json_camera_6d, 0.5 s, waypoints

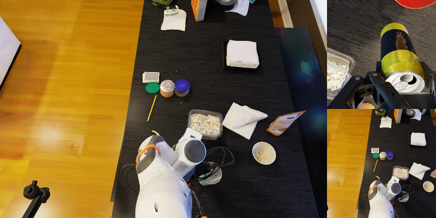R 64 194 998, -9 20 98, -95 29 -15, 57. Camera 1137, 0 -45 -89
{"arm": {"position": [0.064, 0.194, 0.998], "rotation": [0.312, 0.937, -0.159, -0.946, 0.290, -0.148], "gripper": 0.057}}

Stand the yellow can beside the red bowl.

{"arm": {"position": [0.064, 0.207, 1.025], "rotation": [0.324, 0.937, -0.130, -0.940, 0.304, -0.155], "gripper": 0.057}}
